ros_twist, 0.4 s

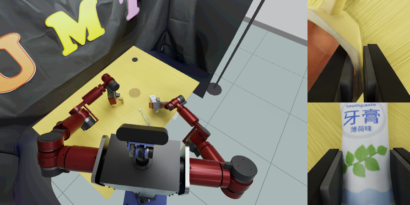R 553 -11 41, 49 37 -79, 31 -92 -24, 32. L 518 307 94, 1 -2 -100, -95 -31 0, 7. Camera -141 -43 1209, 52 3 -85, 10 -99 2

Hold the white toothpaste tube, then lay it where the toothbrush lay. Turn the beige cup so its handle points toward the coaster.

right_twist: {linear: {x: 0.013, y: -0.011, z: 0.047}, angular: {x: 0.42, y: 0.27, z: -0.54}}
right_gripper: {position: 0.026}
left_twist: {linear: {x: 0.011, y: -0.020, z: 0.001}, angular: {x: 0.01, y: 0.00, z: 0.63}}
left_gripper: {position: 0.001}
